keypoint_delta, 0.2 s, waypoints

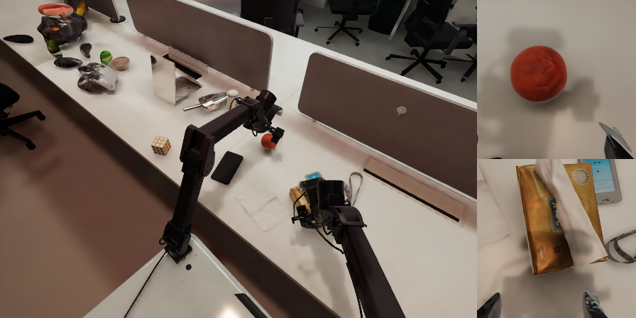R 246 723 363, 7 85 52, 97 -18 17, 57. L 114 728 708, 30 87 38, 79 -1 -61, 88. Camera 868, 0 78 62, 100 0 0

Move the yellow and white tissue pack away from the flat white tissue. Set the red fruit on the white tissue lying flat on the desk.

R486499547499516456485520476 L510500520485513486483511482
